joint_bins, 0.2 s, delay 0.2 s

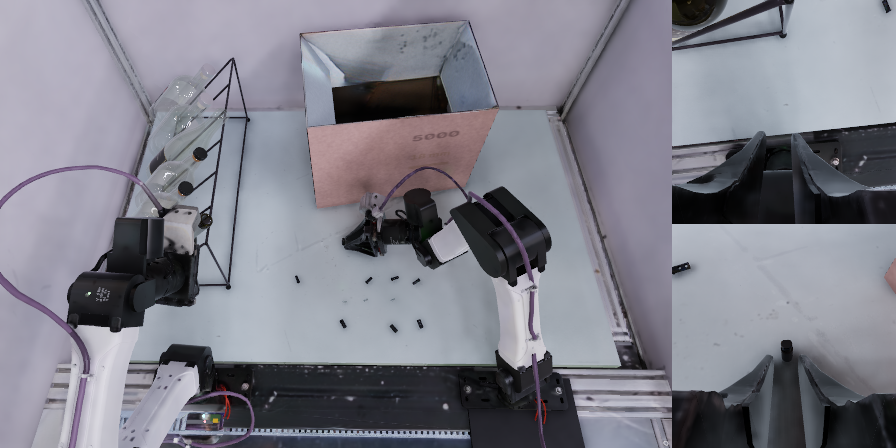R joints 28 122 47 51 -54 -18, 325 13 18, 10 97 -24, 99 -11 -3, 20. L joints -4 40 60 -77 1 3, 131 295 206, 55 -7 -83, -13 -99 0, 19. Camera -183 9 954, 51 3 -86, 2 -100 -3

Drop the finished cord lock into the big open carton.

128 128 128 129 128 129 60 128 128 128 128 128 128 60
